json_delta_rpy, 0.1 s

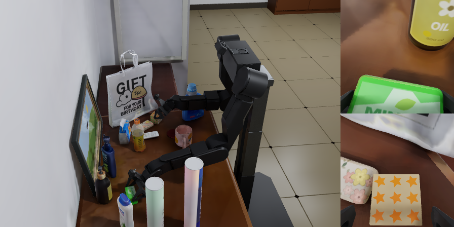R 382 -308 63, 54 -35 -76, -53 -85 1, 81. L 562 318 41, 73 28 -62, 36 -93 -1, 87. Camera 487 1509 1312, -8 -82 -56, -100 10 0

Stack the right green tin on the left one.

{"right": {"position": {"x": 4.3, "y": -2.8, "z": -5.7}, "rotation": {"roll": -0.1, "pitch": -0.2, "yaw": -0.1}, "grip": 0.82}, "left": {"position": {"x": 0.3, "y": 0.1, "z": 0.5}, "grip": 1.00}}
